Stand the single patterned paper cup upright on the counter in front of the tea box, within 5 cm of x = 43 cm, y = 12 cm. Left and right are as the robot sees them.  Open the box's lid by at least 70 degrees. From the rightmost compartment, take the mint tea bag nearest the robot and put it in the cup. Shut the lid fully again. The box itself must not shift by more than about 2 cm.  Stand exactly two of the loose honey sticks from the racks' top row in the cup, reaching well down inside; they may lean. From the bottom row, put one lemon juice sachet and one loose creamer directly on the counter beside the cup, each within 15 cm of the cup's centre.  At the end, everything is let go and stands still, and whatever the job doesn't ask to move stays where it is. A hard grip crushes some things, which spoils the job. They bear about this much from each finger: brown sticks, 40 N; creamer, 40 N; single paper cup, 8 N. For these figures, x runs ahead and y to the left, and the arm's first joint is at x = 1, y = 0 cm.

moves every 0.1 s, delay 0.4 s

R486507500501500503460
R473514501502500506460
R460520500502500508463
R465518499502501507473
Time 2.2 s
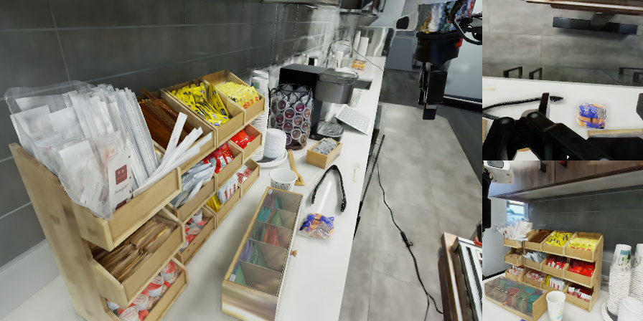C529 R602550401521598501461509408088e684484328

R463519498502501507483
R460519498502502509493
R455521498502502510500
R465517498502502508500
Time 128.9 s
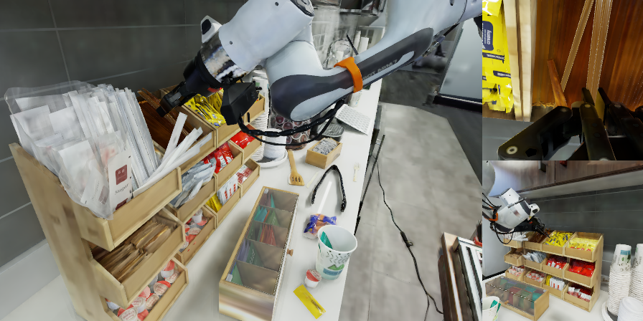C529 R454552396428562531468511406010e614495371

R530490492504500500490
R528493493
R526494494
R524495494
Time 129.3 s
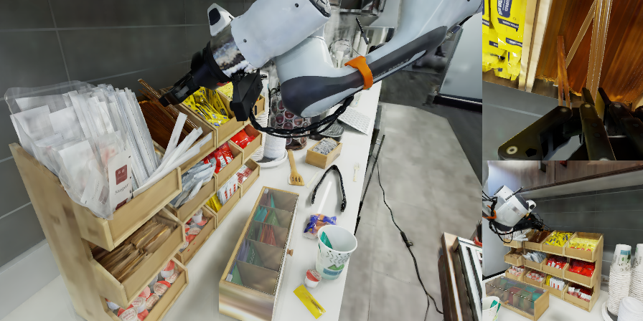C529 R457546395425557534474522406010e617492368

R523495494502500500490
R522495494
R521495494
R521495494502500501490
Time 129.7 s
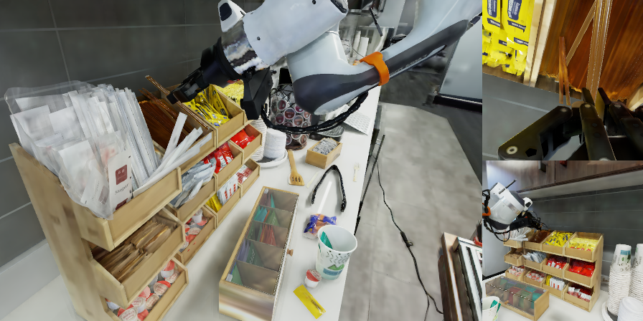C529 R462544393425556536473524407010e621488364

R518497496
R516498497
R513499497
R511499497
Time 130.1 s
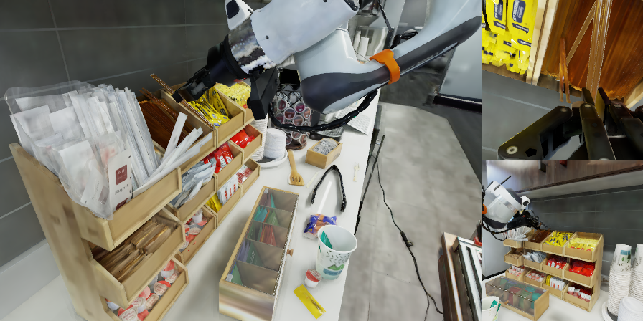C529 R465543392425556537473525407010e623486362

R510499497
R510499497
R509499498
R507499499
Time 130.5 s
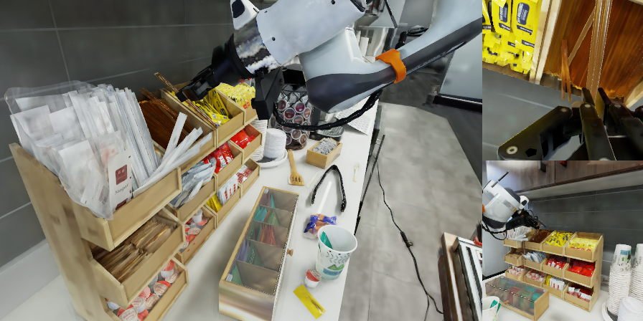C529 R467542392425555538472526408010e625485360

R504499500
hold
hold
hold
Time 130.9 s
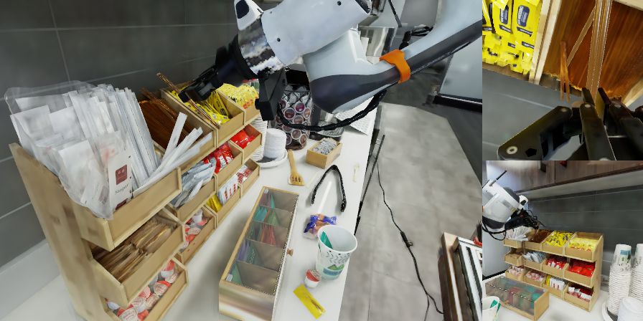C529 R468542391425555537473526407010e626485360

R498501500
R498501499
R498501499
R498501499
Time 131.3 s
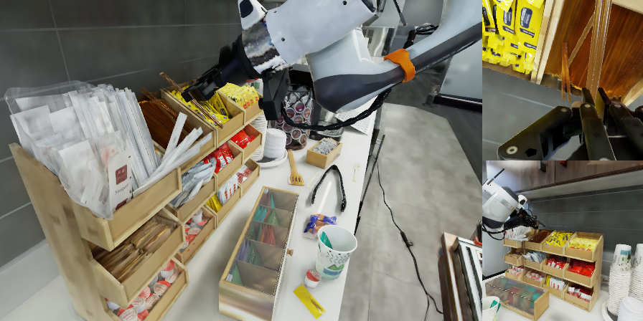C529 R470542391425554538473526407010e627484359

R498501499
R498501499
R498501500
R498501500
R498501501
R498501500
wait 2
R498499500
R498499501
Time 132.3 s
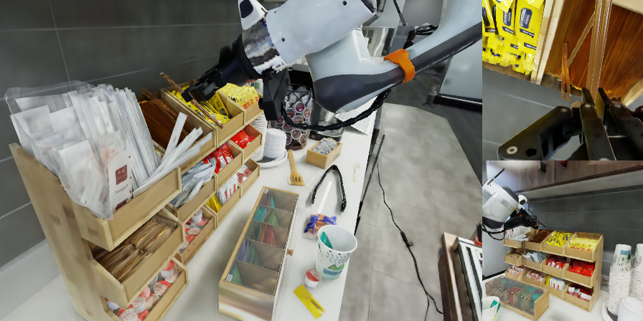C529 R470542391425554537473526407010e627484359

R498498501
R512501496499506502490
R527503491498512503490
R533504489499514503490
R545504487500518503490
R554502487500521503490
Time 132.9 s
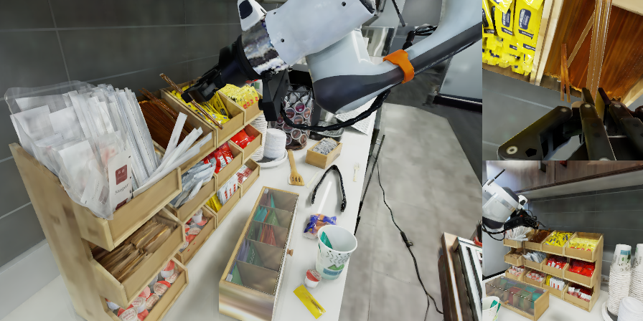C529 R469542391425554537472525407010e627484358

R553500489501519503490
R557501490501520503490
R560503491501521504490
R556505493502519503490
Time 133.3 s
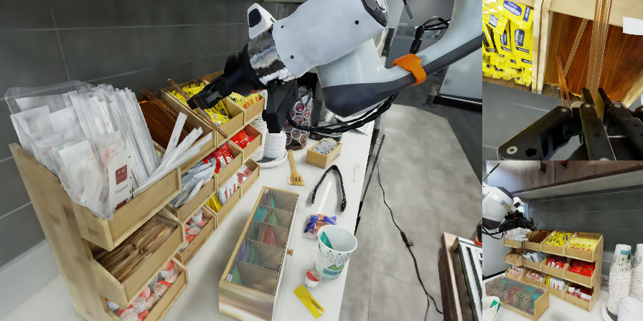C529 R474545387427553543461520410010e630483355

R557508494503519503490
R559510496503520504490
R556510497503519504490
R557513498504519504490
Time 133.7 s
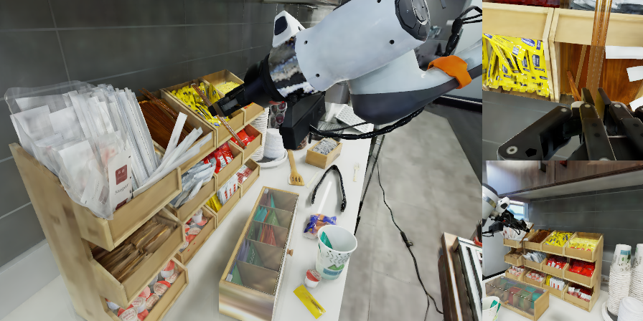C529 R486547383434552554445517418010e638480346

R557515500505518503490
R558517501505518503490
R558519503506518503490
R559520503506518503490
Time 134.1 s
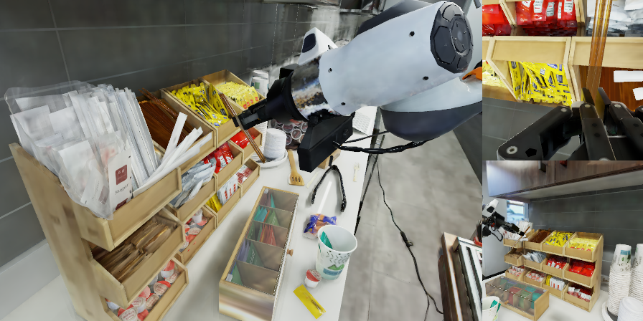C529 R498551381443550565431515429010e645478339

R559520503506518503490
R546514503505514502490
R546514503505514502490
R548515504505515503490
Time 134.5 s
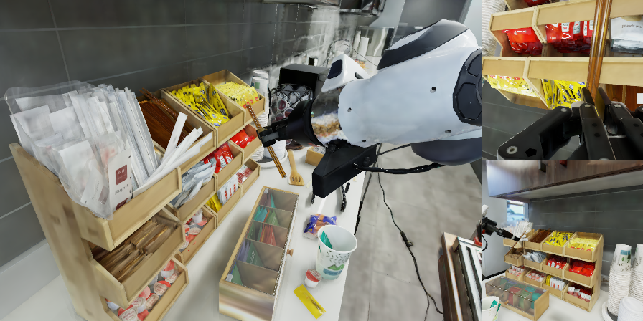C529 R511557381453546575420515441010e649478334

R553519503505517503490
R544514502504513502490
R545515501504513502490
R547516502505514502490
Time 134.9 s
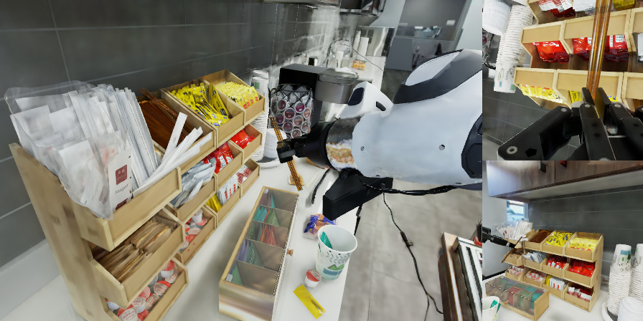C529 R521562381461542582414515452010e651479332

R553519503506517502490
R543515501504513501490
R542519501504513501490
R543522501504514502490
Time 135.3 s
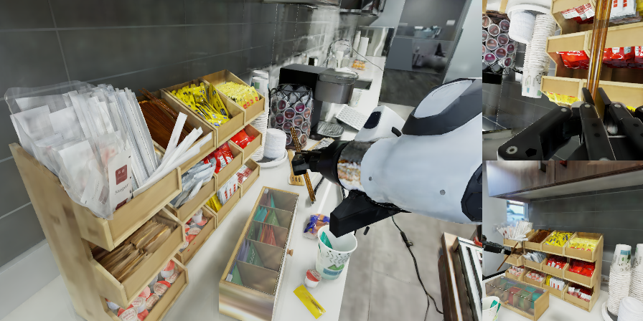C529 R532569382472538588407513465010e651479330

R546526501504515502490
R542534499503514501490
R537540498503512500490
R528534498502510499490
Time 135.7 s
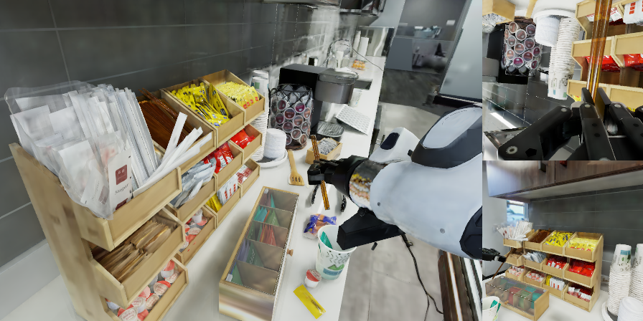C529 R543574382482533593403511477010e650479330

R520539497501507499490
R513542497501505498490
R507535498501503498490
R504538496501502498490
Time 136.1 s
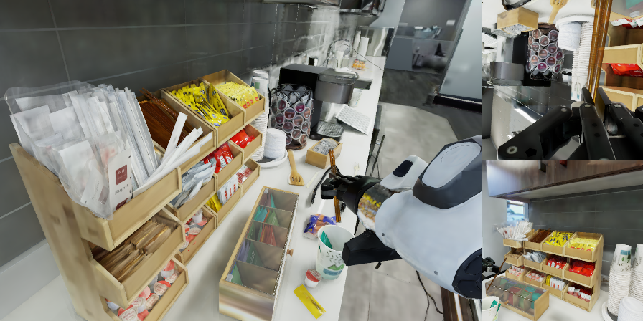C529 R553582381492530595401509489010e644479333

R502537495
R502531495
R503529495
R503525496501502498490
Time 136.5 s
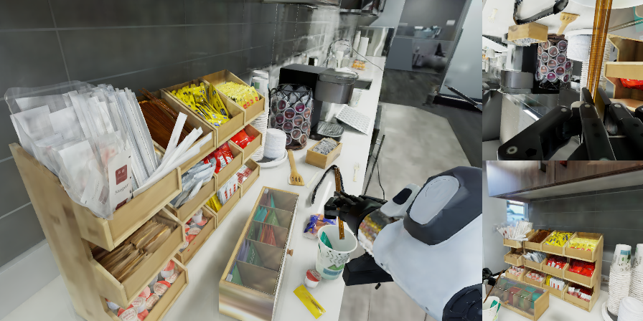C529 R557593380495530595401509492010e633481342

R502521497502502498490
R502514499502501498490
R502511499503501498490
R503508500503501498490
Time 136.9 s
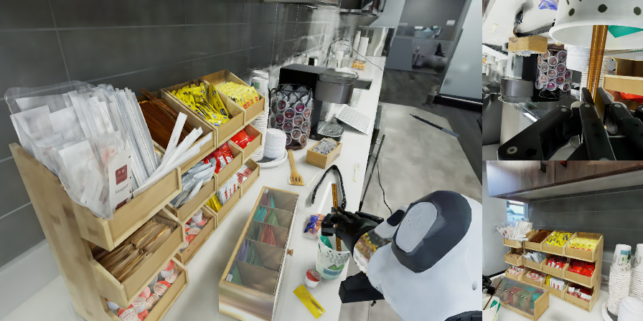C529 R557603378495531595401508493010e622485349

R503507500503501498490
R503507500503500498490
R503505501503500499490e491505495
R504505501503500499490e491505494
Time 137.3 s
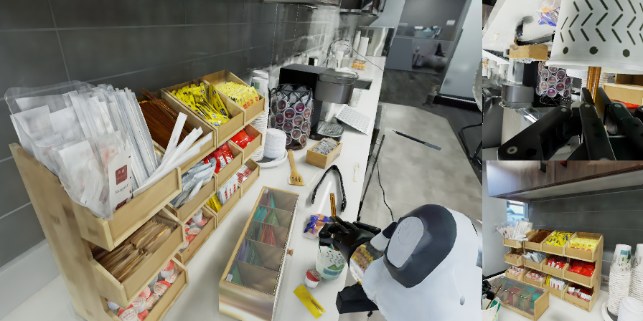C529 R557608377496532595401509493010e616489353

R504505501504500499490
R503503501503500498490
R503501502503500498490
R503498503503501498490
